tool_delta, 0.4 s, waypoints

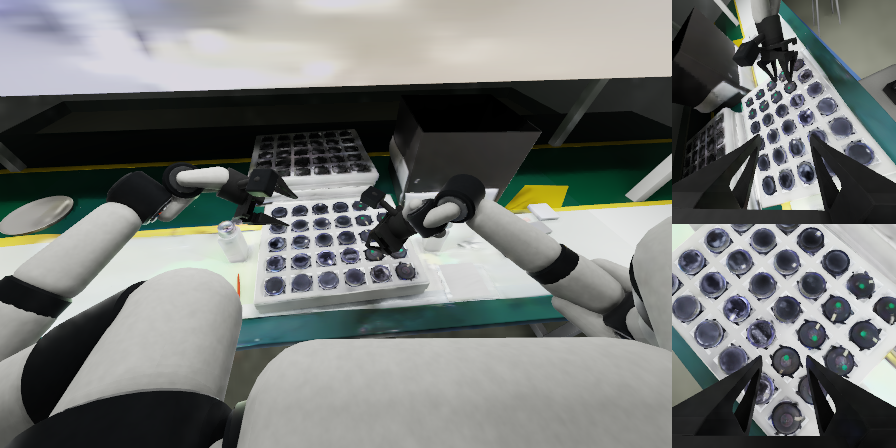R 97 455 387, -45 83 33, 60 1 80, 52. L -103 340 370, 77 63 13, -24 46 -85, 61. Base. Camera 568, 0 72 69, 100 0 0

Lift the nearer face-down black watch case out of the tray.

R493502509500500500499 L499500500501500499499 B500500500
